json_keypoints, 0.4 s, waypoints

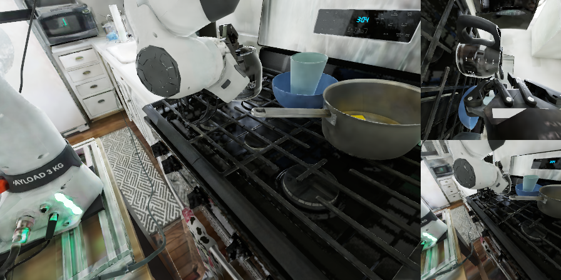R 511 -10 189, 82 53 -22, 15 17 97, 34. Camera 152 -463 356, 36 70 -61, 83 -54 -13
{"arm": {"points": [412.7, -74.0, 216.2, 506.8, -15.1, 163.1, 515.1, -5.8, 215.8]}}

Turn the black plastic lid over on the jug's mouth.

{"arm": {"points": [414.0, -69.1, 212.6, 506.9, -8.8, 159.2, 515.2, 0.6, 211.6]}}
